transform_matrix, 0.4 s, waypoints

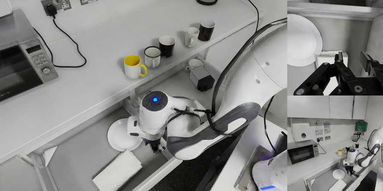R 450 247 -38, 1 -1 -100, -99 14 -1, 39. Camera 277 491 710, 39 -46 -80, -76 -65 0
matrix: -0.137 -0.991 0.012 0.450 -0.991 0.136 -0.007 0.247 0.006 -0.013 -1.000 -0.038; gripper: 0.039

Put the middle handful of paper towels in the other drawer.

matrix: -0.130 -0.991 -0.001 0.467 -0.991 0.130 0.003 0.387 -0.003 0.001 -1.000 -0.057; gripper: 0.038
